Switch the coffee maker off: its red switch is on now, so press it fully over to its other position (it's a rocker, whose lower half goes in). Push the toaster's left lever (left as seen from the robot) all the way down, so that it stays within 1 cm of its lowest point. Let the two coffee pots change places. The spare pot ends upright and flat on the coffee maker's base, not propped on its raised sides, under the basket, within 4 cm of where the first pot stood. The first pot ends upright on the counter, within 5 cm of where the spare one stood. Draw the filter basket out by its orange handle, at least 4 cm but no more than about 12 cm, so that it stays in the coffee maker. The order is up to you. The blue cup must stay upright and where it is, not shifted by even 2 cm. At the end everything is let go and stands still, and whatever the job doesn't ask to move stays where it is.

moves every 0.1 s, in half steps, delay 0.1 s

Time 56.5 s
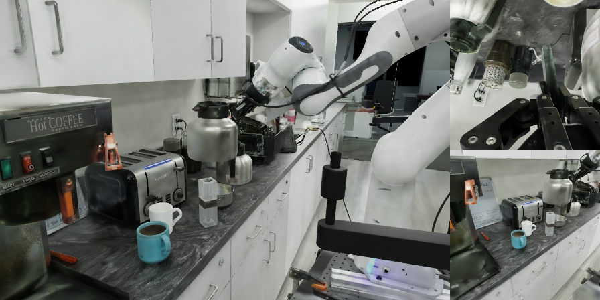C514 R499547506449567554441519421014e636482428

R341532329495472502490
R353544321492478503490
R360550315492482503490
R366558311494482504490
R371564311494484504490
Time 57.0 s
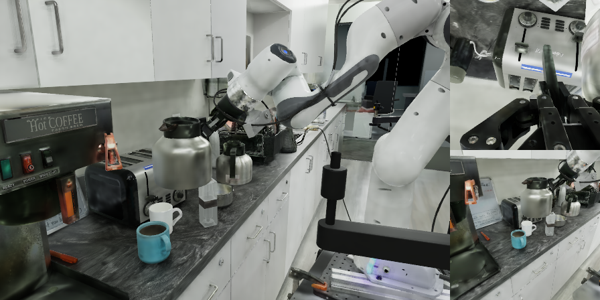C514 R477556470441568544456518412014e622479429

R379572312495484502490
R383578312493484501490
R390584311491486500490
R396588309491488500490
R401588311491490500490
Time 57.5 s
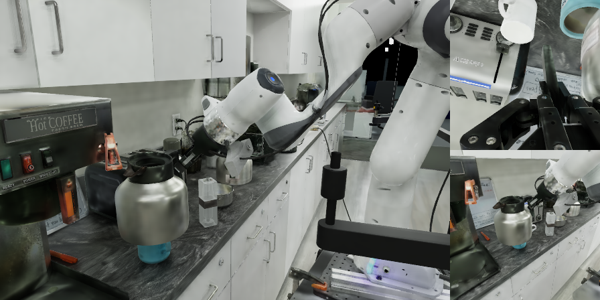C514 R462572433436568536468519407014e603478432

R406584311490490502490
R406574324492496503490
R410566337491502505490
R410558365493512506490
R411552387493520506490
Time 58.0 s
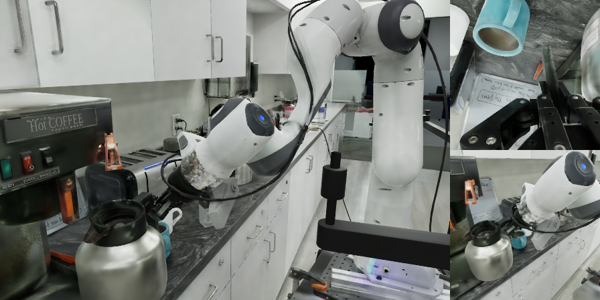C514 R452586402435569533473519406014e578483440

R417544425496530505490
R421538451496536505490
R432534475498534506490
R443530486499530506490
R456532492499522506490
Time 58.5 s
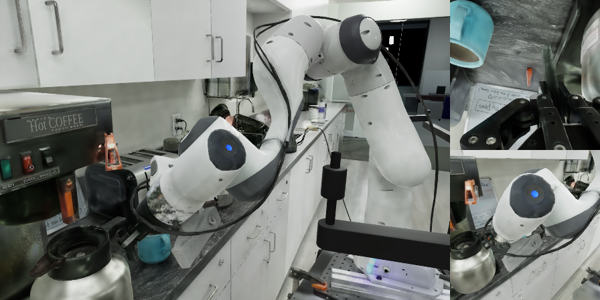C514 R443594394441569542457518411014e560494440

R467530490500516504490
R476530490502510505490
R482528492504506506490
R483518493503504508490
R489514495502504505490
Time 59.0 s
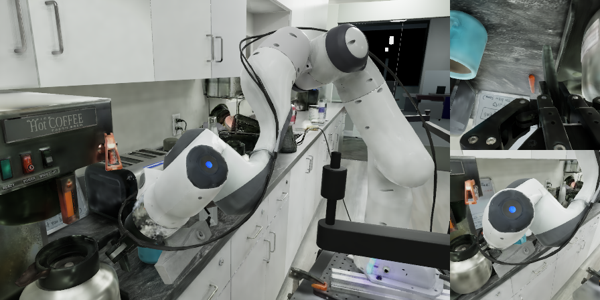C514 R441598393443569545453517413014e554498439

R491514496503504503490
R491512496
R491512496
R491512496
R493512495
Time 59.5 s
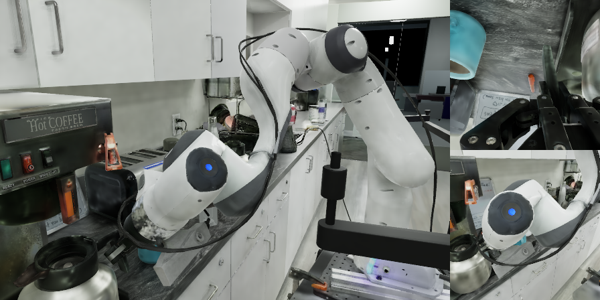C514 R440599393443568546452517414014e553499438

R495512496
R497510497
R500510500
R502510501
R504510502
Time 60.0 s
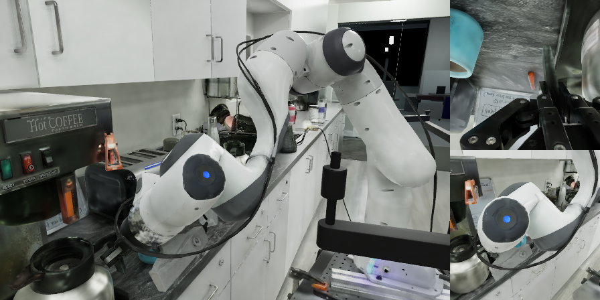C514 R439599393443567547451518415014e552500438

R504510502
R504510502
R504510502498500499516
R504510502498498499516
R504510502498498499516
R504506500501498498507
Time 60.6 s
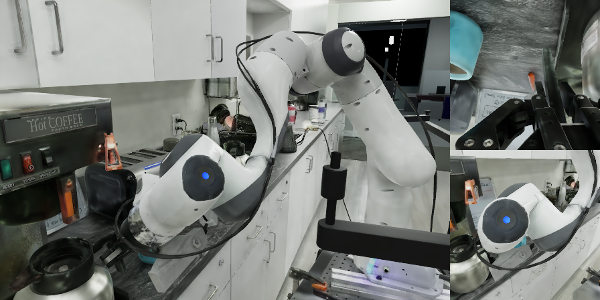C514 R439600393443567547450517415030e552501438

R504500500
R503496499
R503494499
R503494499
R504494500
R504494502
R504494502
R527490492
R548486484502498501500
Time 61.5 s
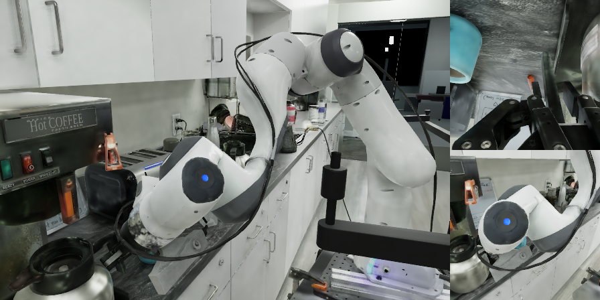C514 R439601392443568546451517415031e553500437

R573476473502496501500
R590466469500496500500
R596450450488488493500
R597436433478480486500
R578406421472468488500
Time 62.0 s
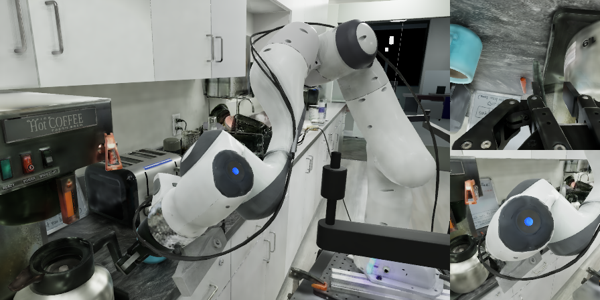C514 R451595381441571538459514410031e560494436

R557384418470462494500
R522366414475458507500
R497356411480458520500
R475354411487468525493
R463354410491476525493
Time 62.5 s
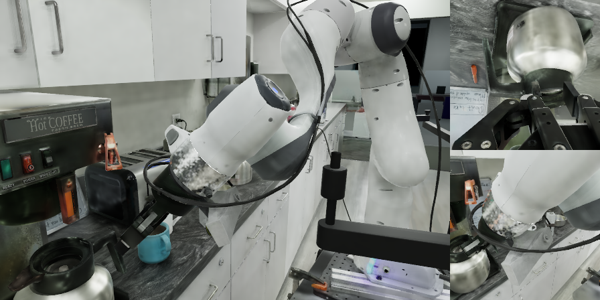C514 R454571361431572508486497401028e574485436

R446346413499488523486
R435342413502496520490
R433352427505504518484
R434366436508510512491
R442398453508512508489
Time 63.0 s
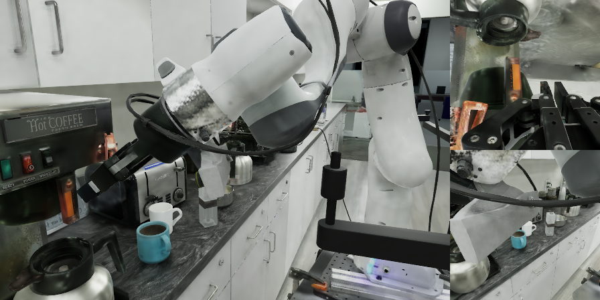C514 R447540346420560506491498400004e575485433

R449422462505514504500
R459460478503510499500
R467488490502508496500
R474504500500506496500
R476510505500506496500
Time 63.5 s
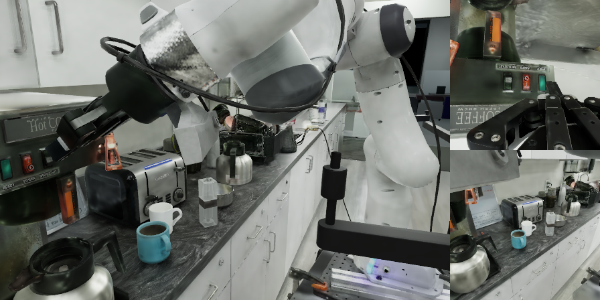C514 R443530341418557510488500401000e570488429

R482508505502506496500
R485506504501506498500
R488506502
R491504500
R496502500
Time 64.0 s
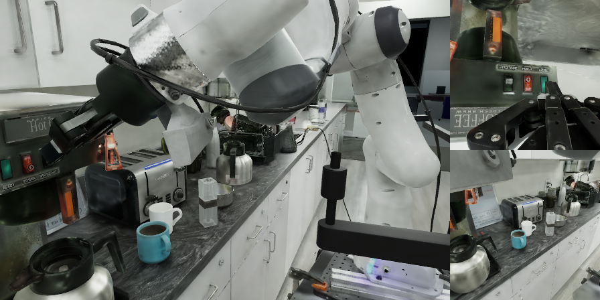C514 R441531342419558512486500401000e568490429

hold
hold
hold
hold
hold
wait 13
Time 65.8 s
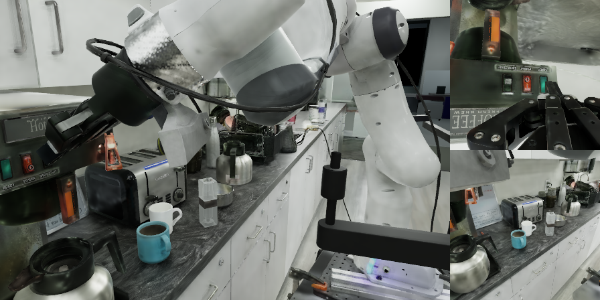C514 R441530341419558512485500401000e567490428

R501502503
R501504503
R488518508
R477530514500498500500
R464536517
R456538516
R455532509496496498500
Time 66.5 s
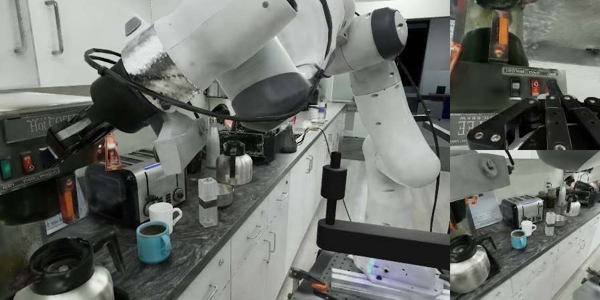C514 R438534346419557515484503401000e566491429

R456528505494494498500
R460520496494494498500
R464512493492494499500
R465506489494494499500
R464504487494494499500
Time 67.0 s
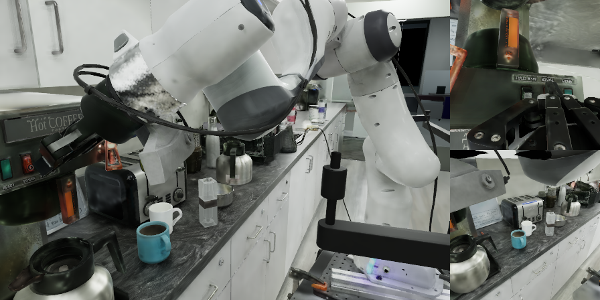C514 R433537349419557515484503401000e564492430

R464504487494494499500
R464504487493494497500
R465508485493492497500
R468512484494492498500
R470518485494492498500
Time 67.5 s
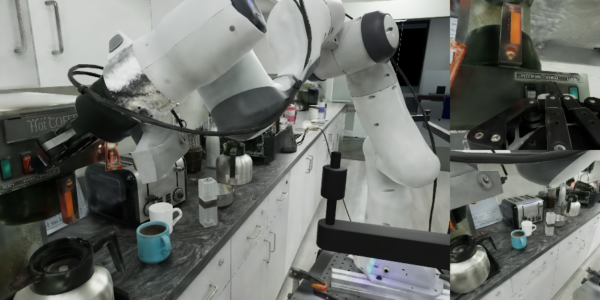C514 R432537350419557515483502401000e563492430

R470522485494492498500
R469528486494492498500
R469534486494494498500
R472536488494494498500
R474540489496494498500
R484542487496496498500
R496542485496496500500
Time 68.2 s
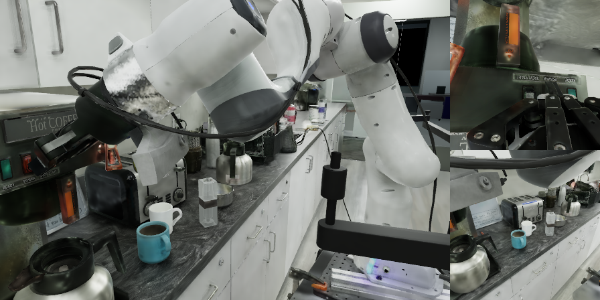C514 R432538350419557515484503401000e563492430

R518546484494496499500
R538538482493496501500
R558538492491496505500
R569538506491494511500
R566550533492492518500
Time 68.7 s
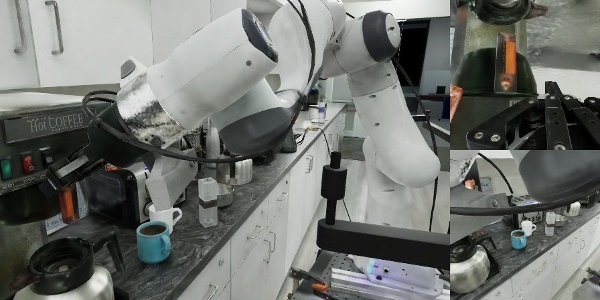C514 R437546348418556513485500401000e566490430

R559564556492490523500
R548572571495490526514
R542572575494490528506
R537556560499490532516
R536538542501490538508
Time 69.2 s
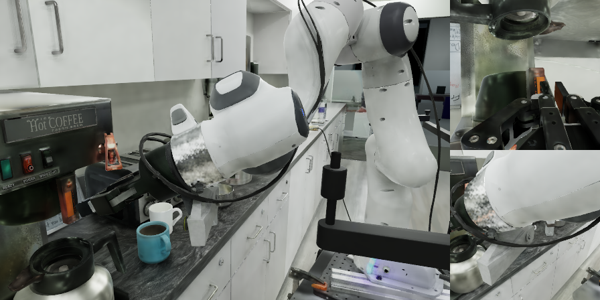C514 R443558360409540509489497401009e575485432

R534510517505490544530
R530488502509492550520
R531478483508494547528
R534476467506494542519
R528484466502494525508
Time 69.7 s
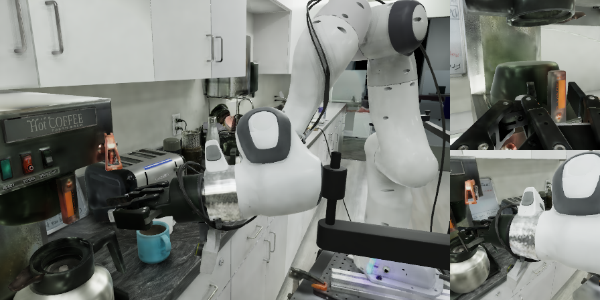C514 R447559364401512507493501400049e578484432

R519492471501496513500
R509496480499496506500
R503498484
R503500484
R503502484
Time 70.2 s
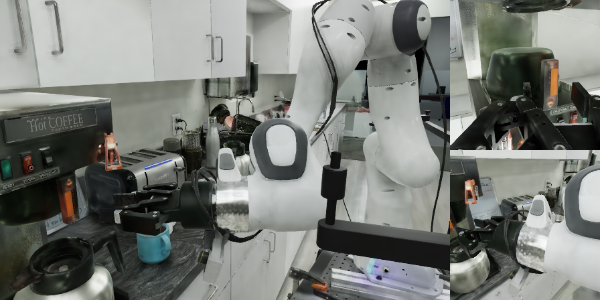C514 R449557363400506506494501400049e579484430

R505502485
R503504488
R502504490
R500504496
R497504497
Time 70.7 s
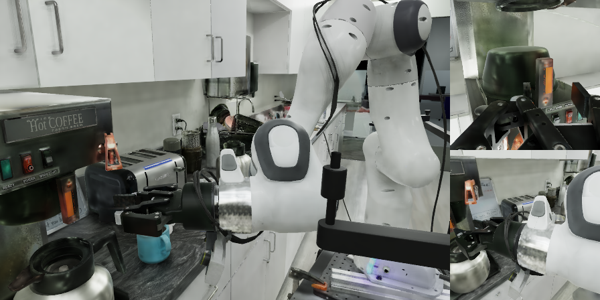C514 R450557361400505505495501400049e579484430

R496504498
R496504498
R496502498
hold
hold
hold
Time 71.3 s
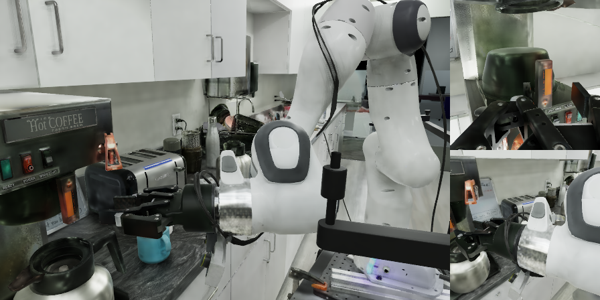C514 R450557361400505505495501400049e578484430

hold
hold
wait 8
R486500481497496488500
R470500463495492476500
R464494443492488459495
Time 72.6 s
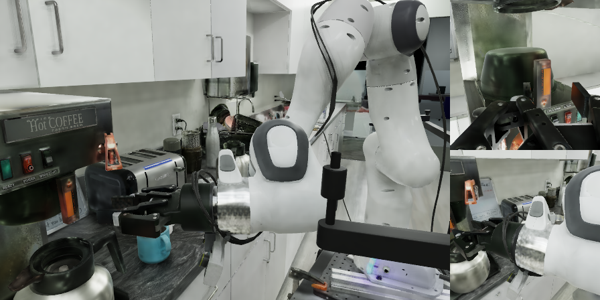C514 R449557359400508503497499400049e577484431

R461488433490488448495
R467468431492490448489
R470452433493492451492
R474442439497496457486
R477436442499500462491
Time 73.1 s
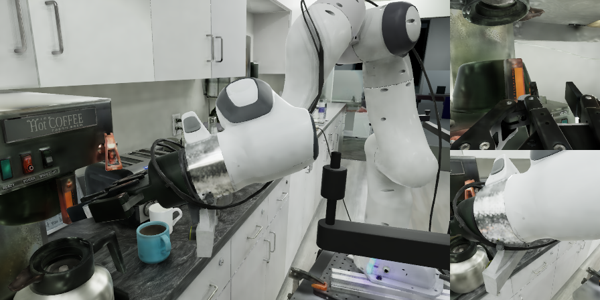C514 R443550349407537499499495400033e574485432

R482432451501506463479
R488428458503512464485
R500424470505518467478
R514422473507520473488
R515450476506514481489
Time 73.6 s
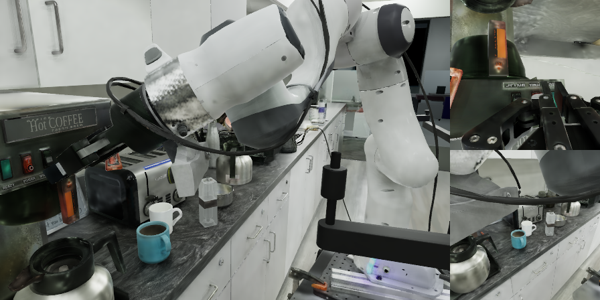C514 R440535345416553508489498401001e571487431

R514478478504506486500
R509500484502502490500
R505510489501500492500
R506508492501500492500
R508504491501500494500
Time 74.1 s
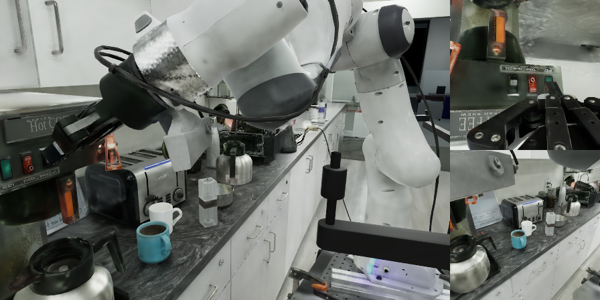C514 R441532343418557511486500401000e570488429

R508500491
R508498492
R503498497
hold
R498500506
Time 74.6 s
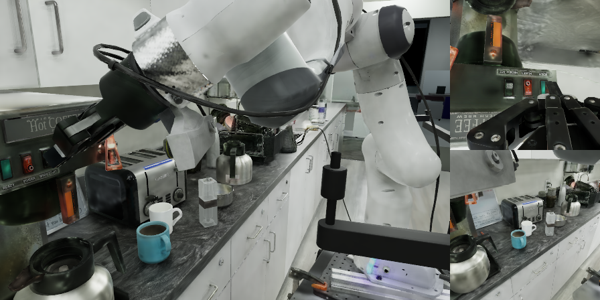C514 R442532342420558511486500401000e569489428

R498500506
hold
hold
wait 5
R485512504
R470526509497498501500
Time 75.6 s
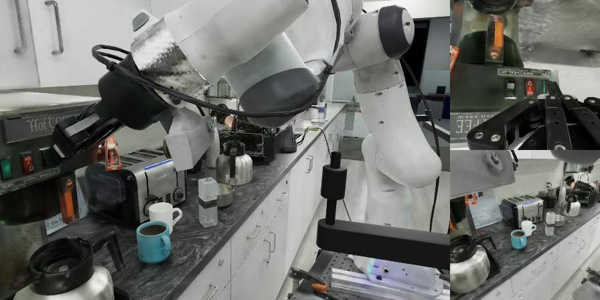C514 R442532342420558512486500401000e569489428

R455534513
R446538514499496502500
R446532514
R450524509
R458514506
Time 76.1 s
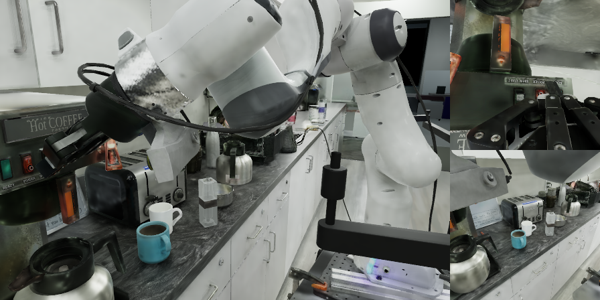C514 R435538347420559512485501401000e566491429

R463506504
R469500502
R469498502
R471498502
R471500502
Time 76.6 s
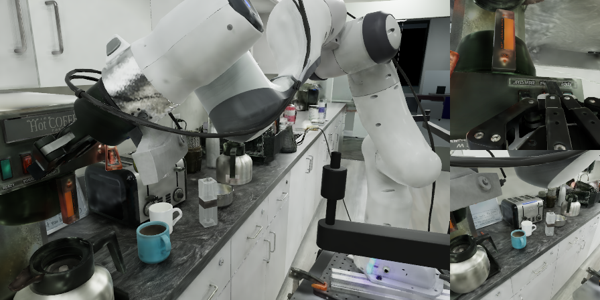C514 R431539349420559512485501401000e564492429

R469500506
R466500507
R466506509
R465510511
R465516511
R465520511
R467520510
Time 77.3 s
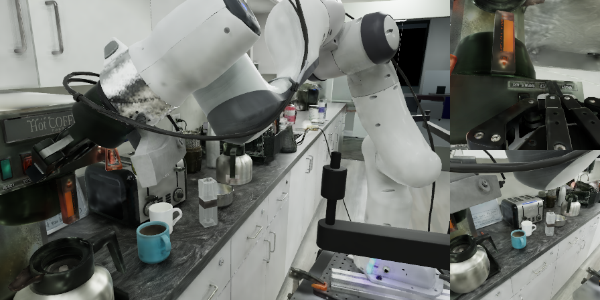C514 R431540349420560511486501401000e563493429

R471518511
R486514507
R500500500500500500500
hold
hold
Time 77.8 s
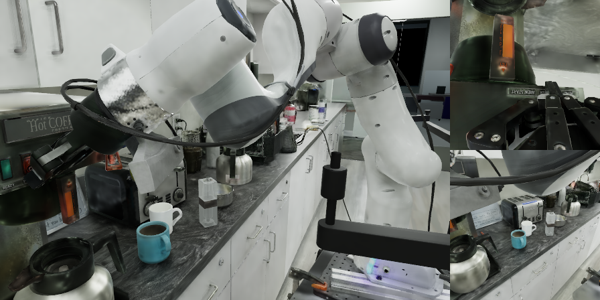C514 R430542349421560511487501401000e563493429

hold
R525504502499502502521
R550508504500504504521
R573524517500502511500
R590540533499502517490
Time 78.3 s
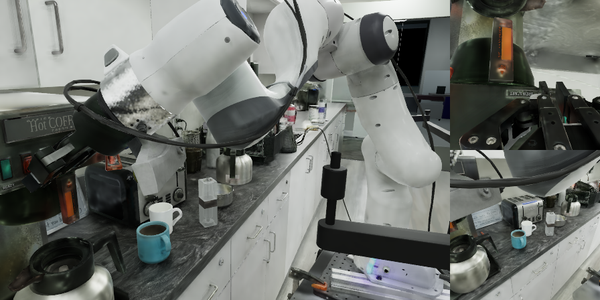C514 R433543348420560511487500401022e565491429

R589560561500498524479
R582576588502496529482
R569586602504494532495
R563588606502494531500
R553574584503492534514
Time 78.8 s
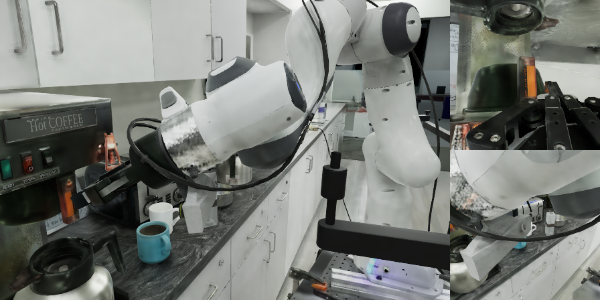C514 R443555358411545510489500401003e575485431

R545558563503492538512
R533526530504492545530
R523498508503494554522
R520478480502494551533
R520472459502492546522
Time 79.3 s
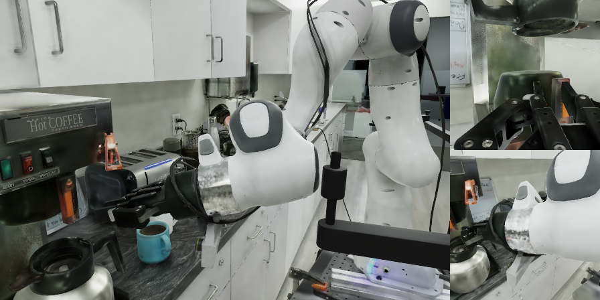C514 R446560366402519509491501400037e579484431

R518484460500494530512
R514498469498494519500
R511506481498494510500
R507508488498494506500
R507508490496494505500
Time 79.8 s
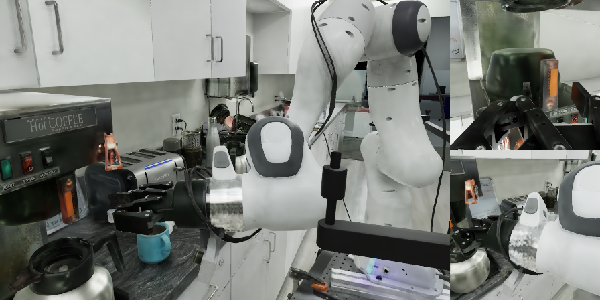C514 R447557362401507509491502400049e578484429

R507508490496494505500
R508510492
R507508494
R503504499
hold
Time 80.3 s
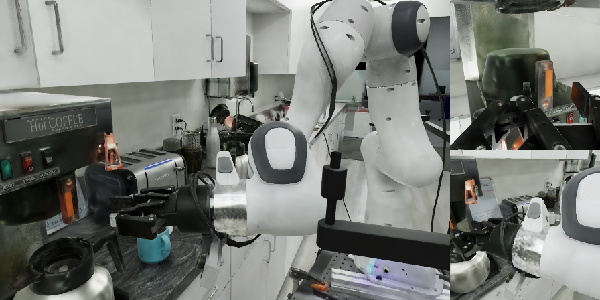C514 R449558360400505506494500400049e577484429

hold
hold
hold
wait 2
R474504495
R444506493501502498500
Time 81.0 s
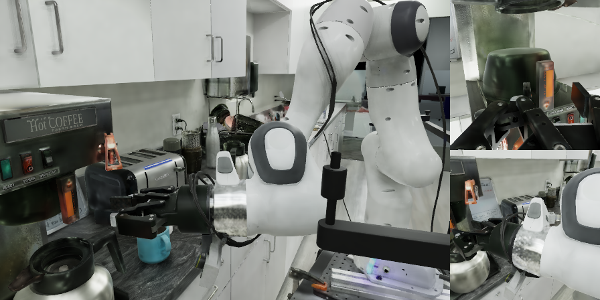C514 R448558361400505506494500400049e576485429

R424506495
R409506498
R412508501
R421512501504502495500
R437512499504500495490
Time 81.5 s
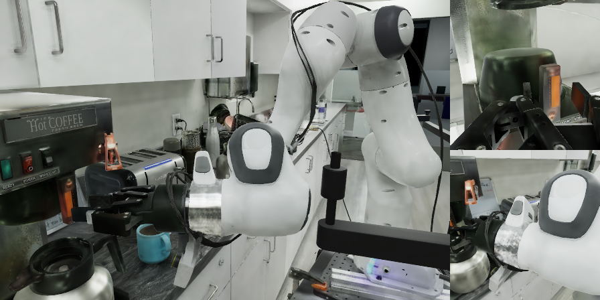C514 R437557362400504508492498400049e570488430

R450510494504500495490
R462508492504498495484
R469506491504498495491
R477506492506498496480
R481504498506500496487
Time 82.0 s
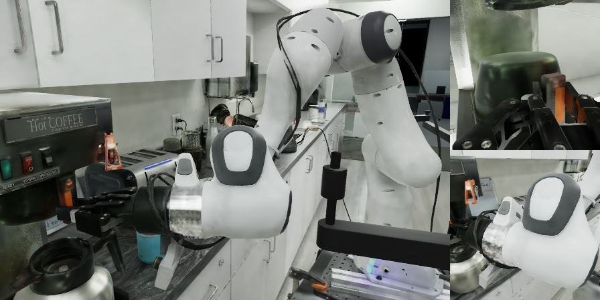C514 R432558362400504508492498400027e565491430

R489504500506500496474
R494502498506500496474
R512502492506500496474
R528502486506500496490
R552504477506500496490
R574504465506500496490
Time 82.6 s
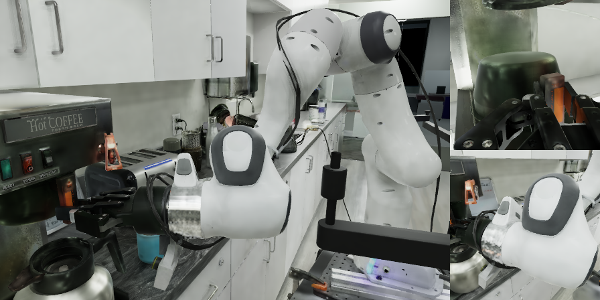C514 R433558361400504508492498400027e566490430

R593504456506500496490
R604504451506500496490
R604504447504500495490
R600504445504500495490
R575504458
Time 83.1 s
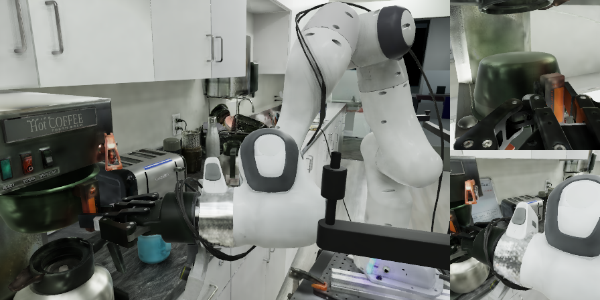C514 R447558355400504508491499400027e571488428

R550504471
R528504480503498497522
R517504486503498497522
R516504487503498497522
R511502494503500497513
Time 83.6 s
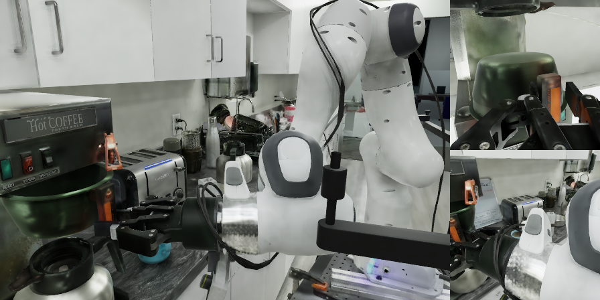C514 R453559350400505507493499400045e574487427

R502500505
R497496512
R495494511
R497494507
R498496504
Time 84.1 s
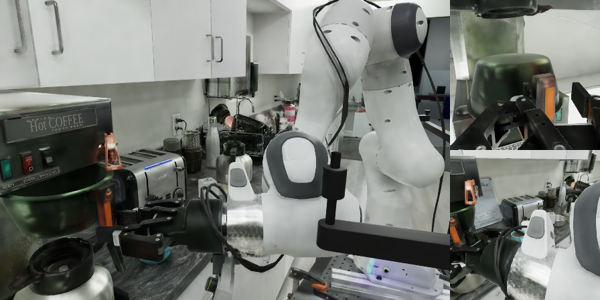C514 R453559351401505508492500400049e574487426

hold
hold
R501502498
R522504499
R543506501
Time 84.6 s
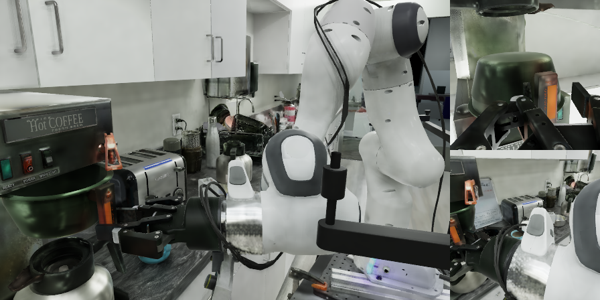C514 R453559351401506508492501400049e576486426

R560508498
R568508495
R552502496
R532496501
R515494505498502506500
